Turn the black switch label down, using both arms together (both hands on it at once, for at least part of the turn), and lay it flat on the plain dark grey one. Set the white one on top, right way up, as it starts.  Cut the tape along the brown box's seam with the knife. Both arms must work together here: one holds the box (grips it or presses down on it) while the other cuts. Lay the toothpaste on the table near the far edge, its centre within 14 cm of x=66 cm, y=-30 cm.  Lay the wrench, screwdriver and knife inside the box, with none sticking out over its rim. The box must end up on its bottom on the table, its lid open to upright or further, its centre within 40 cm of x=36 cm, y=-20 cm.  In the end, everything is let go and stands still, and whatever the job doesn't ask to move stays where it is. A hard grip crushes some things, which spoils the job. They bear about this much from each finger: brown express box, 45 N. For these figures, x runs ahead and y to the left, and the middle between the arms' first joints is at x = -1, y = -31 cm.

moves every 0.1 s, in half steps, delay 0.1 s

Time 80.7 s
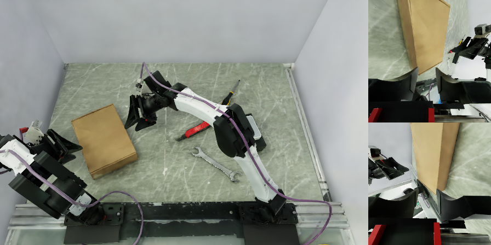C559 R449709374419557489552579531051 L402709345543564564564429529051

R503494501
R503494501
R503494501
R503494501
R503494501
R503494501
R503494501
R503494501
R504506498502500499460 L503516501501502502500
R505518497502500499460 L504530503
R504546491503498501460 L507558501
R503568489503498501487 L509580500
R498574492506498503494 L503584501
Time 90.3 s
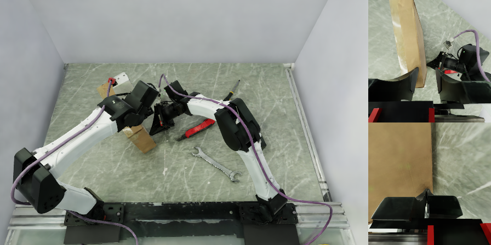C559 R466731379420559489553578531000 L456687374481567572589481541051

R501482502 L481526485488498511500
R498482501 L481526485487498509500
R496490502 L483526484487498509500
R498498501 L483526484487498509500
R498506501 L481526485488498511500
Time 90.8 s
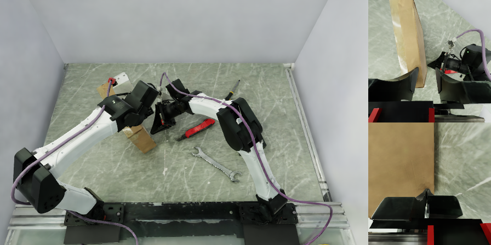C559 R466728380419558489552579533000 L456687374481567572589481541051

R498506501 L481524485488498511500
R500506500 L481526485488498511500
R500506500 L483526484487498509500
R500506500 L483526484485498510500
R498506501 L483526484485498510500
R498506501 L481524485488498511500
R498506501 L481524485488498511500
R500506500 L481524485488500511500
R505496504 L483526484487500509500
R511488508 L483526484487500509500
R524470515498508492500 L481524485488500511500
R536454521495518487500 L481524485488498511500
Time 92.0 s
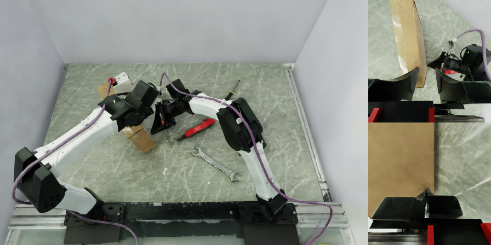C559 R467728380420558489553579532000 L456687374481567572589481541051

R541446526496536475540 L481524485488498511500
R541438530498552467540 L481524485488500511500
R539444527497568456540 L483526484488500511500
R544464522491580448518 L483526484487500509500
R551488518486588440514 L483526484487500509500
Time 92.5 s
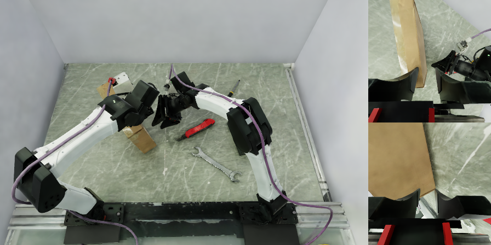C559 R475718385429570508571569514048 L456687374481567572589481541051

R551502511481592435507 L481526485488500511500
R559504509482594432500 L481524485488498511500
R566488517487596434500 L481524485488498511500
R586486524493596436500 L486524487488500511500
R606498520491598432500 L490524490487500509500
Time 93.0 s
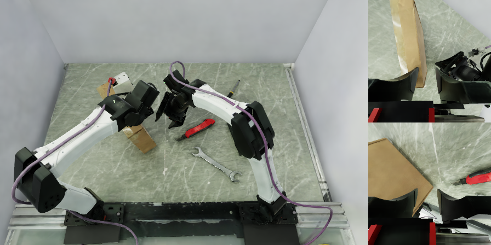C559 R484716385466590525586541469055 L456687374481567572589481541051

R642522515488594431500 L499524494487500509500
R667536511487590430500 L504524500487498509500
R676550508488578436500 L508522502490498510500
R678550511489568442500 L507522501490498510500
R651544510492552452500 L506520499490498510500
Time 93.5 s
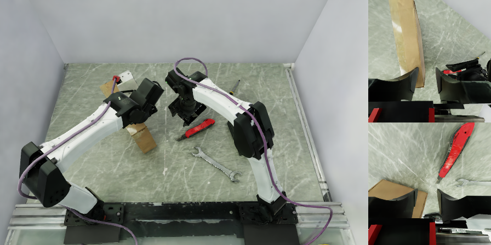C559 R506717385506597525570514430055 L459687377481567571589482541051

R619534502494538460500 L506518499489498508500
R573518497498522471500 L503504496489498508500
R549512494499514478500 L495490491490500510500
R536508492500508482500 L489474488491500509500
R532506492500506482500 L486458491495498507500
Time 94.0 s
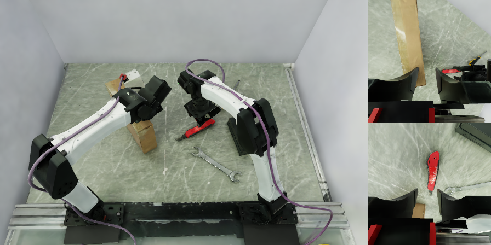C559 R517721386519596521560506420055 L462689376479572566590488542050

R530506493500506482500 L484458486498496508538
R528504494500506484500 L480458484503494510538
R527504495499504485500 L471468468503490514528
R520504496501504488500 L462474459503486519500
R512504498500502491500 L459470465506486520500
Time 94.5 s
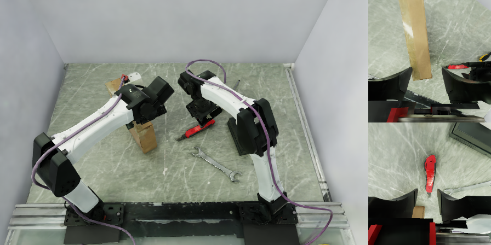C559 R521721386525595520558502419055 L461688369474576559590497543088

R506504499 L459466474510486519500
L464464492515488515500
R497504499 L472462506518490508500
R496504500 L477460517519492506500
R496504500 L482460521520494503500
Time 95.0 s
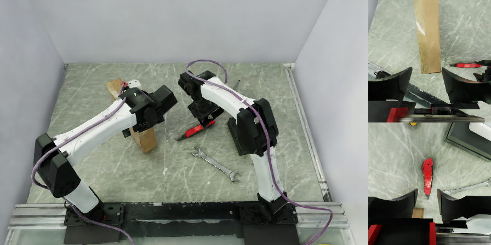C559 R522720385527594520558501418055 L458689363467577555589505546088

R496504500 L483460523520494503500
R496504500 L485460524522496502500
R496504500 L487462523520496503500
R496502500 L490468519517496502500
R496502500 L491474514512498501500
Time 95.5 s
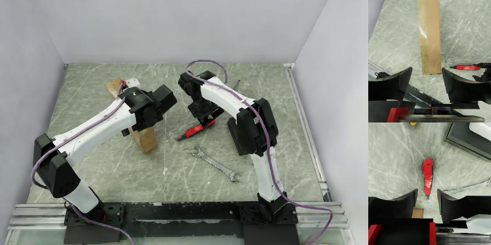C559 R522721385528594520558500418055 L457686365465573559588504548088

R496500500 L495486507506498499500
R496500500 L496496502
R496498500
R496500500 L502504499
R496500500 L502504499
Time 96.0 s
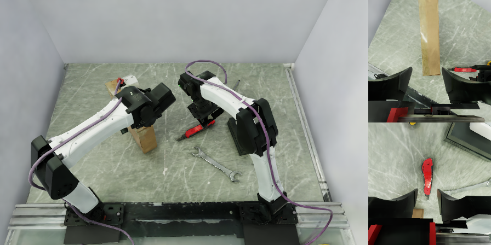C559 R522721385528594520558500418055 L456683365464571561588503548088

L502504499
L502504499
L502504499
L502504499
L502504499
L502504499
R497504499 L503510510499498498500
R497510499 L503518519499494498500
R494526497499498503500 L504524525499492498500
R491540496 L505530527497492499500
R492550493 L509530520
R492550493 L509526513
R494546497 L509532509
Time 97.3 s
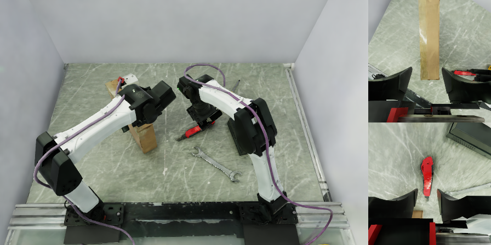C559 R521727384527594519559500419055 L456686369462571560586503551088

R496540500 L507544505
R496528502 L504546503
R498526501 L502546499
R500524500 L503540501
R503524496 L502540499
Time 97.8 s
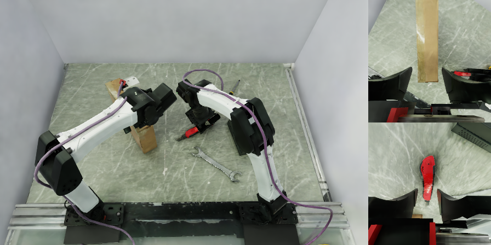C559 R520731385526594520559501419055 L456690369463571560586502551088

R503524496 L500540500
R503522496 L500538500
R503522496 L500538500
R503520496 L499538498
R503518496 L499532498
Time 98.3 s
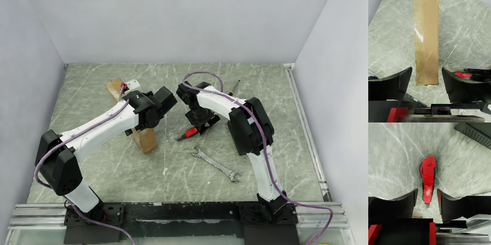C559 R520734385526594520559501419055 L456694369463571560586502551088

R502514495 L498524496
R503510494 L498520496
R503508494 L498520496
R505508493 L497520495
R503508494 L497520495
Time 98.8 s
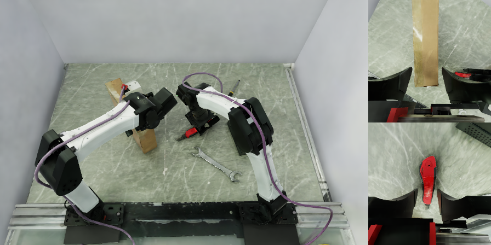C559 R520735385526594520559501419055 L457695370463571560586501551088

R504506495 L497516495
L499512498
L502508499
L502506499
L502504499
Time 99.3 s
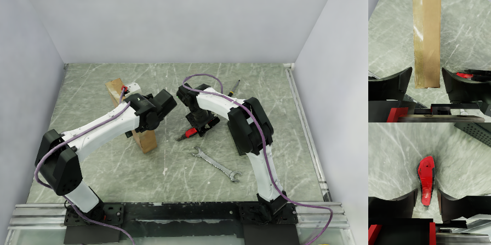C559 R520736384526594520559500419055 L456697369462571560585502552088

hold
hold
hold
hold
hold
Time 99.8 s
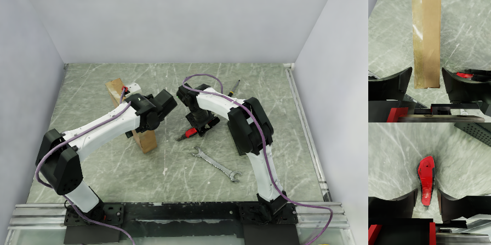C559 R520736384526594520559501419055 L456697369462571559585502552088

hold
R500498500500500500460 L500498500500500500460
R500498500500500500460 L500496500500500500460
R500498500500500500460 L500496500500500500467
R500498500500500500467 L500496500502500499484
R500498500500500500467 L500496500502500499484
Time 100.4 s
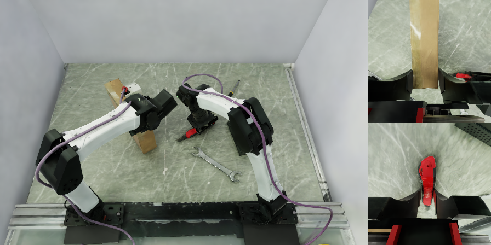C559 R520736384526594520559501419034 L456697369462571559585502552062

R500498500500500500467 L500496500502500499484
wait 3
R500484500
R500470500
R503442501
R505412502
R513388507 L504498500499504503490
R524372510506500503490 L506498499497508506490
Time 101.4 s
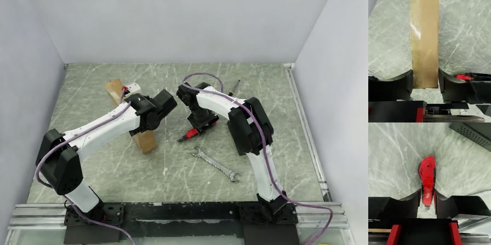C559 R520730383527594518559498419034 L456697369462571559585502552062

R532370505506500503490 L511498499496512509490
R541370505505498502490 L515498499493516513490
R547376507505496502490 L518500500492520518490
R549378503504494500490 L525500500489524522490
R539402502504494500490 L522500499490520519490
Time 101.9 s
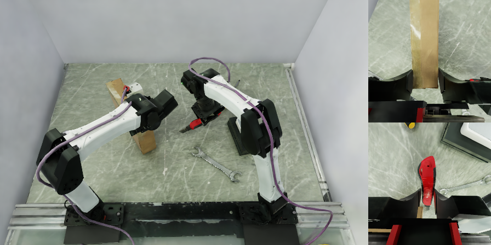C559 R525714384526595519558500419034 L458697369463571560588506548062

R529396503510484502490 L523500497489522522490
R522392504515476503490 L524502494488524524490
R517396507518474504490 L523502492488524524490
R511388512523468506490 L526504489487528530490
R506388515529462507490 L526506486486530533490
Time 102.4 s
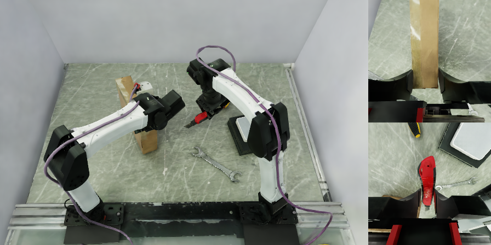C559 R528701384522594525566505425034 L462697370464570561591513539062

R497394520533456507490 L528508480483534536490
R489396522539452509490 L529510478482536539490
R477402526541448510490 L524512473481536542490
R473412526541448510490 L522514470482536543490
R467426522540446508490 L520518465482536546490
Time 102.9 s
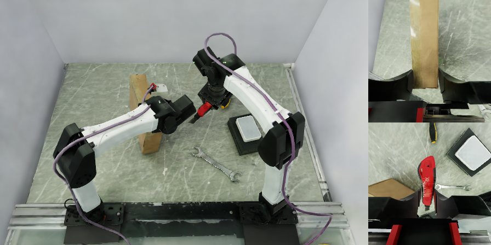C559 R527686386510589544581518445034 L470696369466567566594526523062

R459434522539446509490 L516520462483536548490
R453432523540444511490 L515524460483536550490
R450426525543444513490 L511526458482534551490
R448422526546444514490 L508530455483534552490
R445420525546444514490 L503534455484534554490
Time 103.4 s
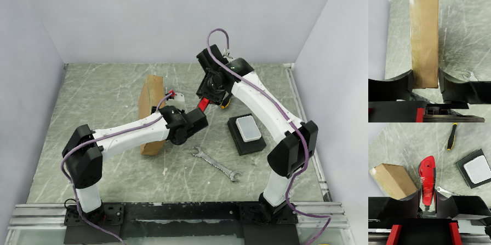C559 R522680387492582557593527474034 L477696365468561572591541505062

R443416526547444516490 L500536453485532553490
R442416527547444516490 L497538452488532554490
R442416524547444516490 L494540451490530553490
R442414522548444517490 L492542452493530554490
R437410522551442518490 L493538456494528548490
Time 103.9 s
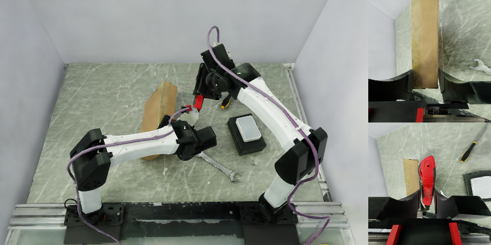C559 R514672389470571563594534507034 L482699358470556577580558488062

R439408521551444518490 L491536462494524544490
R436408521552444520490 L489530474494516535490
R434408521552444520490 L489524483494510526490
R430412517552444520490 L489520488492506520490
R426410515554444521490 L488518490493504517490
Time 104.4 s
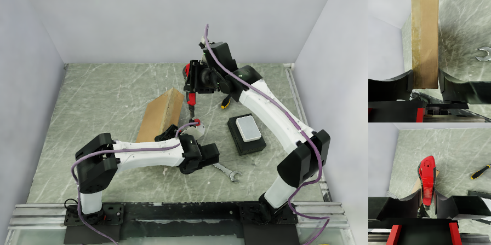C559 R504666390447559561585536539034 L482702355471552581571568482062

R417418515554444521490 L488518490493504517490
R413424515552444520490 L488518490493504517490
R397436512552444520490 L490516490492502515490
R383452510549444519490 L489514492492502511490
R404454511541458517490 L490510494492500506490
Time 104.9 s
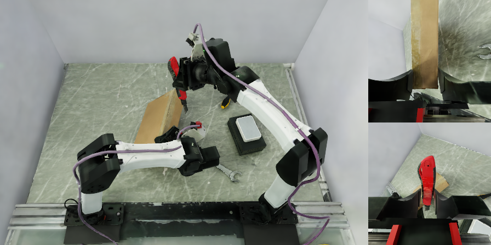C559 R491661391427545552567531567034 L482703354469550581566572480062

R404454508540462519490 L493506495495498503490
R404446511541466521490 L498504496
R404440511542466523490 L498502496
R398448509541466521490
R404448508541468521490
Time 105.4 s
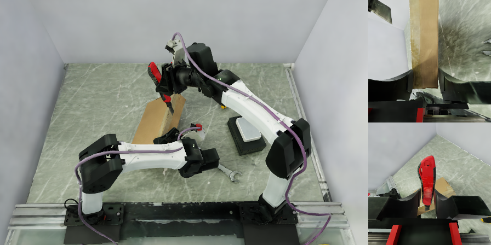C559 R476666389418540541553527580034 L481704353468551580564574479062

R424438511539474522490 L504500500
R447438508537478523490 L505500502
R468442508535482522490 L505498502
R478442510532486521490 L505498502
R489458506526488518490 L505498502
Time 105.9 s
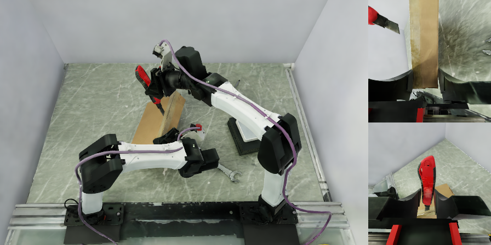C559 R469667389413534536544522587034 L481704353468551580564574479062

R497464504523490517490 L505498502
R502460504523492517490 L506498503
R501450502523492517490 L506498503
R505436504526492518490 L506498503
R507426505526494520490 L506498503
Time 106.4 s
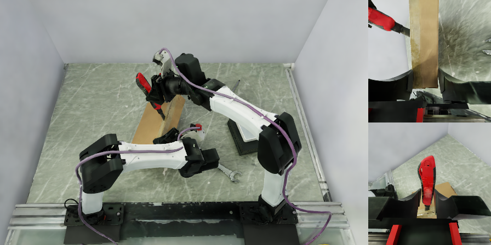C559 R469675388413536533542523588034 L480704353467551579564574479062

R510428506526494520490 L505500502
R511432508526496518490 L505500502
R507434510525496516490 L505500502
R506438511522496516490 L505500502
R506440511522496516490 L505500502
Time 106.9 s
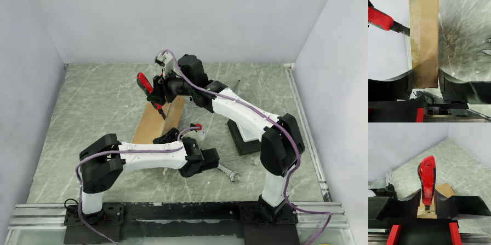C559 R470673387412533533541522588034 L480704353467551579564574479062

R504438512522496516490 L505500502
R503440510521496514490
R504440512521496514490
R503442510521498514490
R498448505518498513490
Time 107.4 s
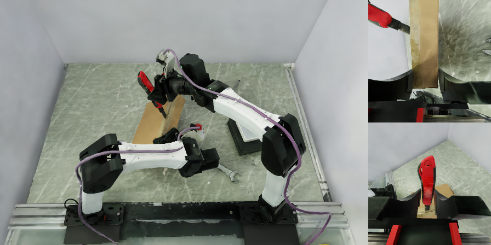C559 R471670388411529534540519589034 L480704353467551579564574479062

R494464501512498510490
R493484499505498504490
R494502501
R496510500
R496510500
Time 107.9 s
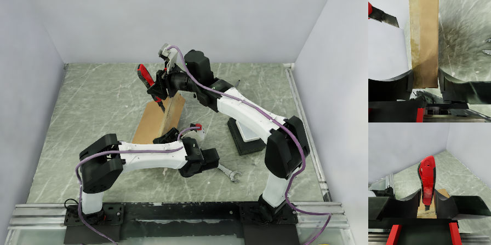C559 R471664388409523535538515591034 L481704353467551579564574479062

R496510502
R496510502
R499510503
R497510504
R499510503
R499510503
R499506503
hold
R498496501
R498492501
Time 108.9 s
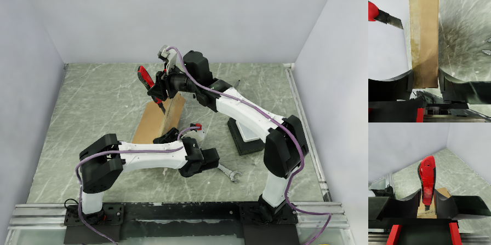C559 R471666388409525534539517591034 L481704353467551579564574479062

R498492501
R501494502
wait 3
R507500501
R513500500
R512500498
R510506497
R510510497499502498490
R510510497
R510510497
R510510497
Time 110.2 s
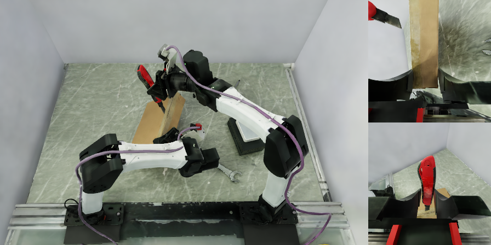C559 R471666389409524535539516591034 L481704353467551579564574479062

R510510497
R509510495
R508506498
R506494499
R504486500
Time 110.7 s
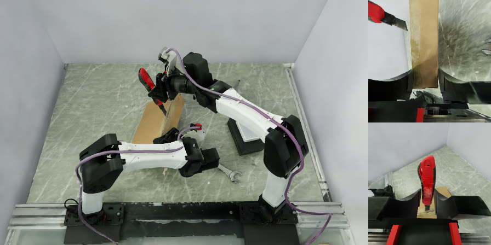C559 R471669388410527534540517590034 L481704353467551579564574479062

R504484498
R502488499
R500494500
hold
R498504501
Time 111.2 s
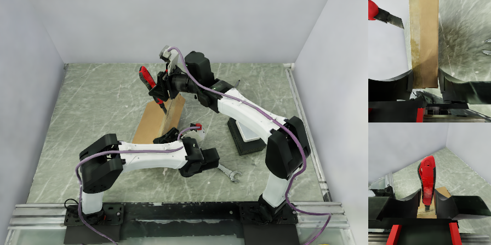C559 R472666388410525535540516590034 L481704353467551579564573479062

R498504501
R498504501
R498504501
R498504501
R498504501
R498504501
R498504501
R500506500
R503506501
R501512502
R501516502496500497490
R501518502
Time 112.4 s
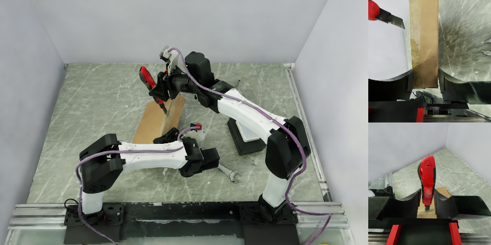C559 R472667388410525535540516590034 L481704353468551579565573479062

R499520503
R499524503495500496490
R497526504495500496490
R498526505495500496490
R498530505493500495490
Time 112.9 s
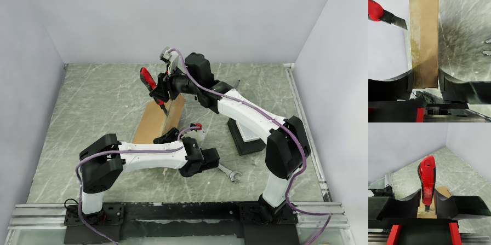C559 R472668388410526535540517590034 L481704353468551579565573479062

R498534505493500495490
R497538506493500495490
R498540505492500493490
R500542504492500493490
R502540504492500493490
R505540504492500493490
R505540504492500493490
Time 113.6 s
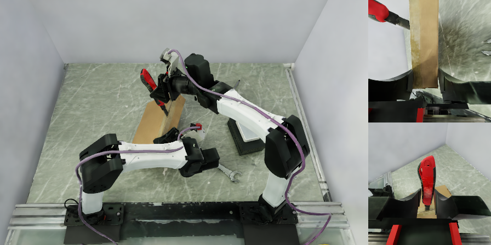C559 R473671389411527535541518590034 L481704353468551579565573479062

R506540503492500493490
R503538501493500495490
R503536501493500495490
R501530502493500495490
R498522501495500496490
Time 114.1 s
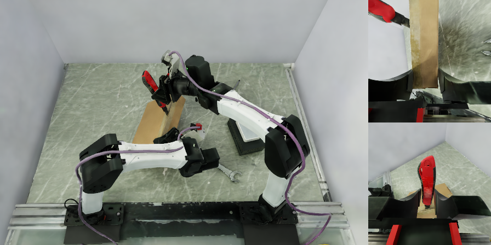C559 R474673389411529535542518589034 L481704353468551580565573479062

R498520501
R498520501
R498520501
R498520501
R498518501
R498512501
R499506498
hold
